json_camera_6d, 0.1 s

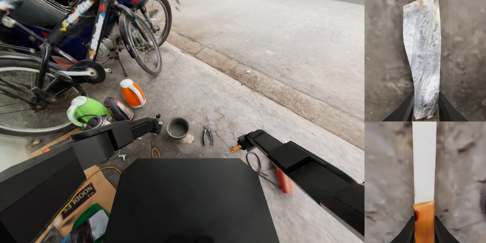R 422 180 743, 0 49 87, 41 79 -45, 21. L -193 77 788, 3 42 91, 97 19 -12, 26. Base. Camera 752, -1 -49 -87
{"right": {"position": [0.422, 0.180, 0.743], "rotation": [0.911, -0.360, 0.198, 0.411, 0.794, -0.448], "gripper": 0.021}, "left": {"position": [-0.193, 0.077, 0.788], "rotation": [0.228, -0.887, 0.402, 0.973, 0.195, -0.123], "gripper": 0.026}, "base": [0.000, 0.000, 0.000]}

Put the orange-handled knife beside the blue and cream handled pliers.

{"right": {"position": [0.421, 0.184, 0.739], "rotation": [0.914, -0.358, 0.193, 0.406, 0.785, -0.467], "gripper": 0.010}, "left": {"position": [-0.193, 0.076, 0.786], "rotation": [0.222, -0.888, 0.403, 0.975, 0.191, -0.117], "gripper": 0.013}, "base": [0.000, 0.000, 0.000]}
